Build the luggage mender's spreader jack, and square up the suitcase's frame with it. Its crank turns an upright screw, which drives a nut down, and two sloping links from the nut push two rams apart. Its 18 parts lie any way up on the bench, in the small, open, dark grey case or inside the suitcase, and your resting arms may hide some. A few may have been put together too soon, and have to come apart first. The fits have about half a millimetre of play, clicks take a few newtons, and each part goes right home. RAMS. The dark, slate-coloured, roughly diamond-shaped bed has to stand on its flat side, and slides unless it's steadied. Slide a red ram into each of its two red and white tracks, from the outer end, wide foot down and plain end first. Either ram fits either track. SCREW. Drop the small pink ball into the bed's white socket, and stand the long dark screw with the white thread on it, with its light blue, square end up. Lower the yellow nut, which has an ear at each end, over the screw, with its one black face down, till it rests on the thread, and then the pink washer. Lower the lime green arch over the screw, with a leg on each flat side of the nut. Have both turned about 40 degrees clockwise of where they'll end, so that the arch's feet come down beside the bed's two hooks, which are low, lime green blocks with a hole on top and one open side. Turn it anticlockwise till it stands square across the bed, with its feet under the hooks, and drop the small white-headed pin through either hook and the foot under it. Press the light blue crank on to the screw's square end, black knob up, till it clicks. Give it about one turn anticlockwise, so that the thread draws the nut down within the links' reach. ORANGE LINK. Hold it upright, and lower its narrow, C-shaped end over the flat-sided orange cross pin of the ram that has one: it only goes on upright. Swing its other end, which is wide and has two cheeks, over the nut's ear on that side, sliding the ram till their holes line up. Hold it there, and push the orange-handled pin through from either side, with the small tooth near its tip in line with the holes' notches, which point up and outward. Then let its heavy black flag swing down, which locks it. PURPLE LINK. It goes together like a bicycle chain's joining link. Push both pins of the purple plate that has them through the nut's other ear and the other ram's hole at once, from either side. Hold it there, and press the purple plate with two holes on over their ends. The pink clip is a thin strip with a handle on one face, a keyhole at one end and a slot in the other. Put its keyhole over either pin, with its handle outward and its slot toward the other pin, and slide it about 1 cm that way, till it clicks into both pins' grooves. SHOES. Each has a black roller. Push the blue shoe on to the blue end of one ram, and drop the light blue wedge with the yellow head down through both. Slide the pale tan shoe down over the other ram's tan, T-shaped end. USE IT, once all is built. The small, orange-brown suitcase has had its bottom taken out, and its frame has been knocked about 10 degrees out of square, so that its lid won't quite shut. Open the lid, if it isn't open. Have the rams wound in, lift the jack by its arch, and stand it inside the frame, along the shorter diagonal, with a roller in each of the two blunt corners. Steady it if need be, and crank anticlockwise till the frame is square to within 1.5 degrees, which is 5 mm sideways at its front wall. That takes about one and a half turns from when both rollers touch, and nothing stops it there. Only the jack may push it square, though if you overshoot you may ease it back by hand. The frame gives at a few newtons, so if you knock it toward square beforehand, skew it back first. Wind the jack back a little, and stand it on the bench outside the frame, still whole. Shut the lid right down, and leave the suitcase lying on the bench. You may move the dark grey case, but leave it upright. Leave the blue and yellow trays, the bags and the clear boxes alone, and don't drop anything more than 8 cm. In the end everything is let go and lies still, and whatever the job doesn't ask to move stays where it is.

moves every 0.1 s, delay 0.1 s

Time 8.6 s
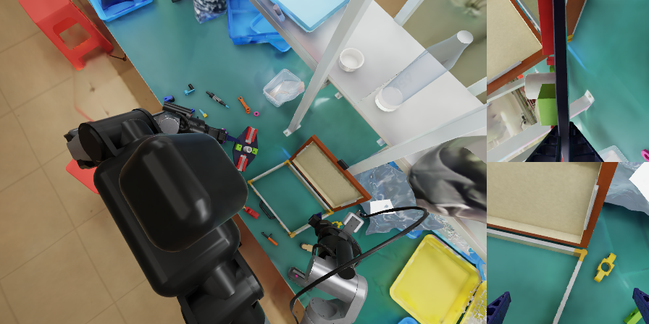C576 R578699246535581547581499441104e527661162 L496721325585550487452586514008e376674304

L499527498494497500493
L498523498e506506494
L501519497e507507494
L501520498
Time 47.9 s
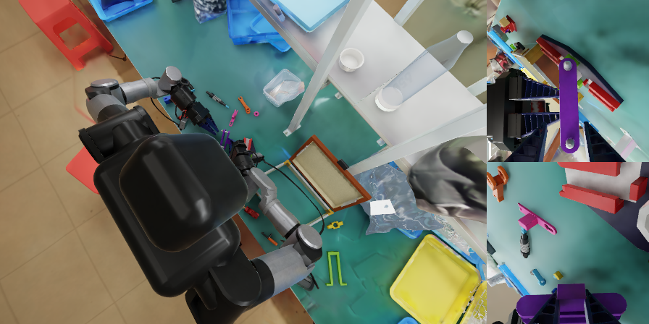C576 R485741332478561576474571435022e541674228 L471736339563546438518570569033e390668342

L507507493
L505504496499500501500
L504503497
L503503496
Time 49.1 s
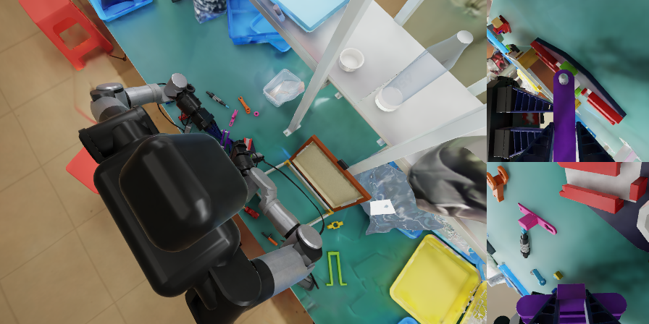C576 R485741332478561576474571435022e541674228 L476740335563546437517571569019e392671341

L500500499500501500483
L500500499500500500483
L500500499500500500483
hold
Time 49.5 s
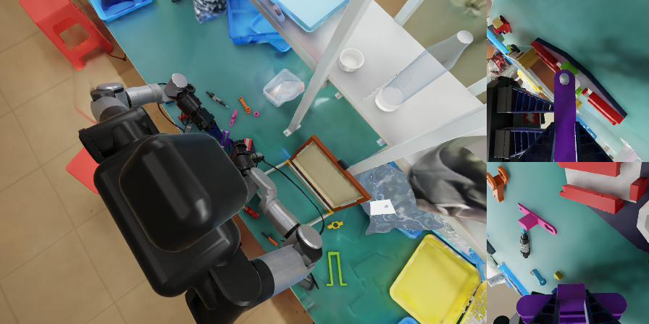C576 R485741332478561576474571435022e541674228 L476740335563546437517571569018e392671341

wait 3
L497500500
L495500501
L496500501
L496501501
L495501502
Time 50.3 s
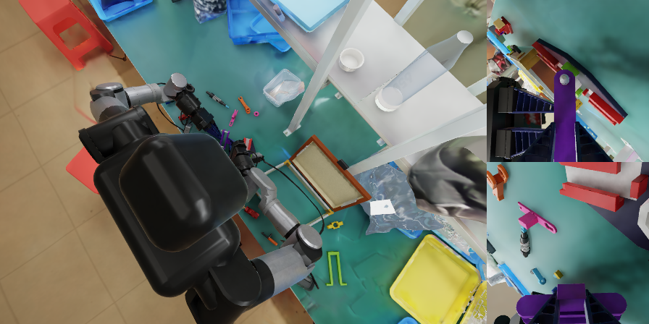C576 R485741332478561576474571435022e541674228 L475739335563546437517571569018e392671341

L496500502
L496500502
L495500502
L496500502
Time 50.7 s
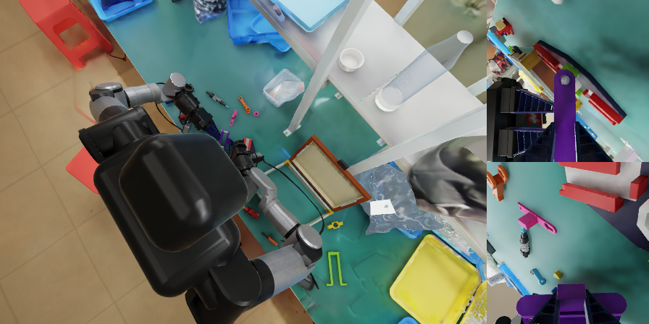C576 R485741332478561576474571435022e541674228 L473739335563546437518571569018e391670341

L497501502
L498501501
L498501501
L498501501
L498501501
hold
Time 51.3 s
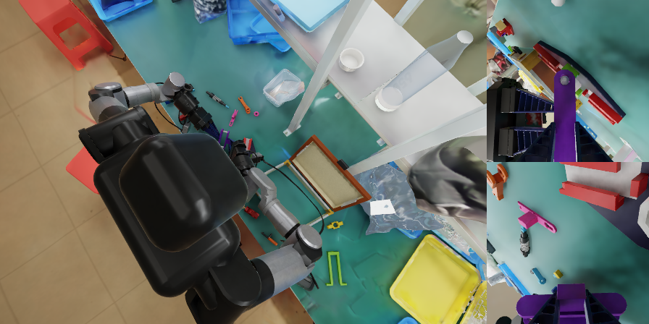C576 R485741332478561576474571435022e541674228 L473739336563546437517571569018e391670341

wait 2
L495500502
L491499503
L490498504
R497499500 L493497505
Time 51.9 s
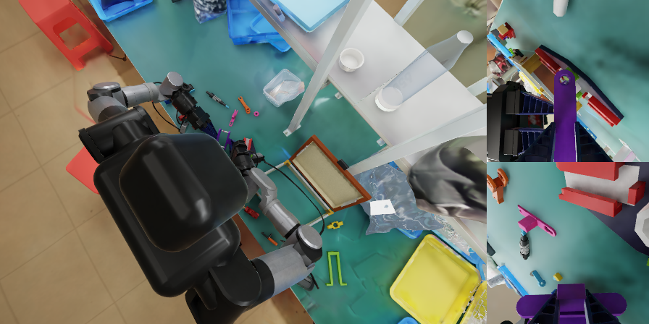C576 R486742332478562576474571435022e541674228 L469739336562546437517571568018e390669341

R497499500 L494498504
R498499500 L496498503
R498499500 L496498503
R498499500 L497497503
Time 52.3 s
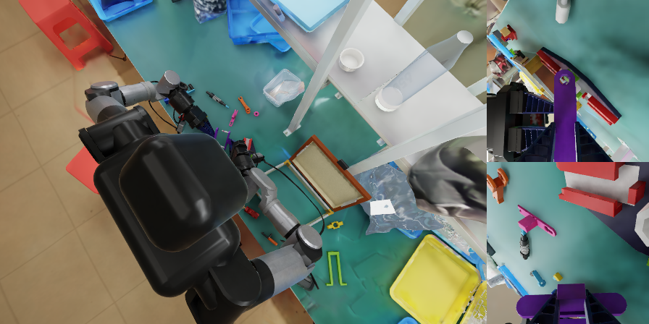C576 R486742332478562576474571435022e541674228 L467739337562546437517571568018e389668341

L497498503
L497498503
L498498503
L500499502
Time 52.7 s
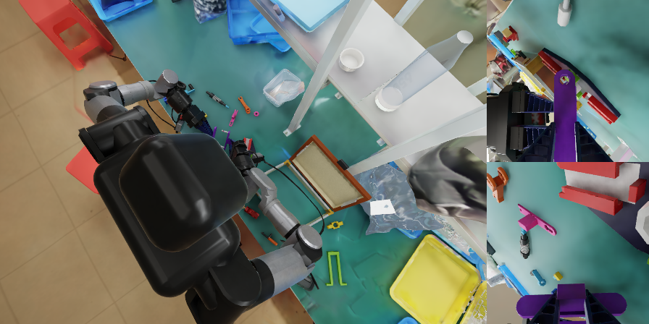C576 R485742332478561576474571435022e541674228 L465738338562546437517571568018e388668341

L501499501
L502499501
L502499501
L502499501
L502499501
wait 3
L501500500499500501490e501500501
L501501498497501504490e504500504
L500504495494502508490e509500508
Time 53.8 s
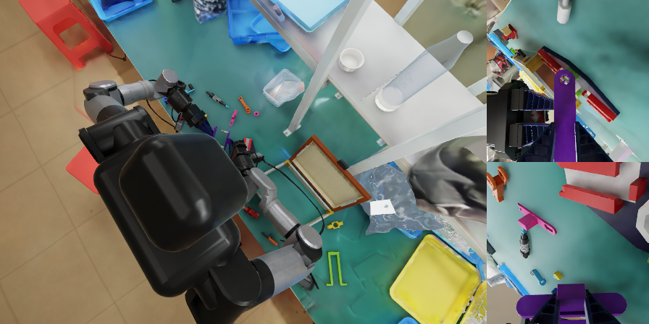C576 R485742332478561576474571435022e541674228 L466738338562546436516572567018e390668342

L500505494492503512490e513499512
L499506494491504517490e517498515
L498506496491504520490e520497517
L496506499491503522490e522496518
